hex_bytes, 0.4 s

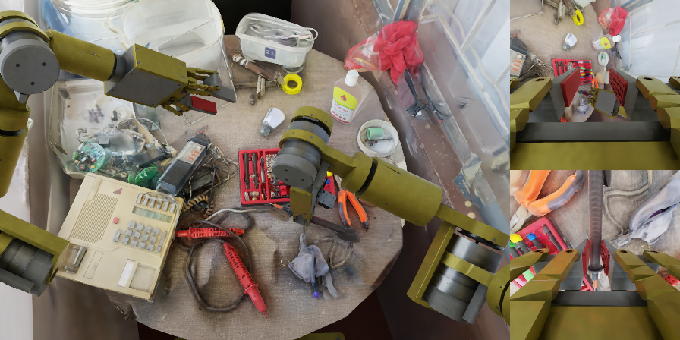R 111 936 359, 8 100 -4, -39 0 -92, 16. L -65 694 484, 69 70 20, 71 -71 2, 42. Camera 981, 0 89 45, 100 0 0

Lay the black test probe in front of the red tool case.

7E78098AA800800800F95800800800800800800796
